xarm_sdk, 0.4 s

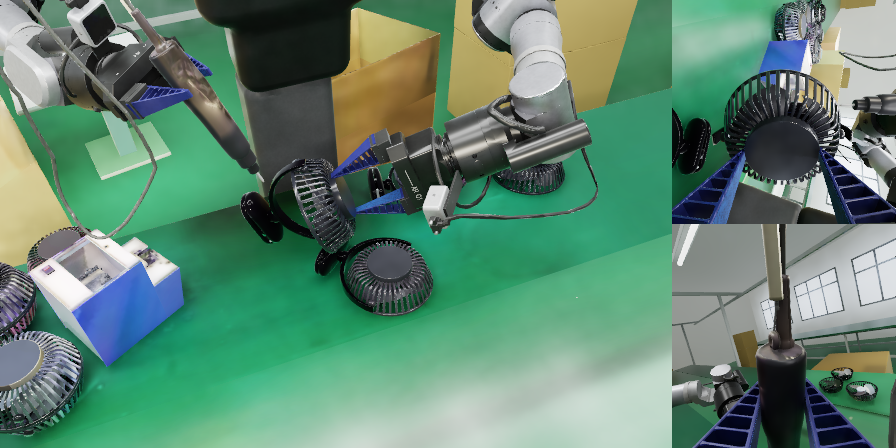R 347 -200 412, 77 56 30, 63 -74 -23, 37. L 370 -31 206, -24 -89 -38, -10 -36 93, 74. Camera 933 -214 700, -70 20 -68, 33 94 -6
right.set_servo_cartesian([347.4, -200.2, 411.8, -37.7, -68.0, -104.1])
right.set_gripper_position(302)
left.set_servo_cartesian([370.1, -31.1, 205.9, 112.0, 0.1, -15.1])
left.set_gripper_position(605)

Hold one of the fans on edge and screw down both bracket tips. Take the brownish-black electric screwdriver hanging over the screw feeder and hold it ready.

right.set_servo_cartesian([347.4, -199.9, 412.1, -37.7, -68.0, -104.1])
right.set_gripper_position(0)
left.set_servo_cartesian([367.3, -60.0, 193.0, 111.8, 0.1, -15.2])
left.set_gripper_position(268)
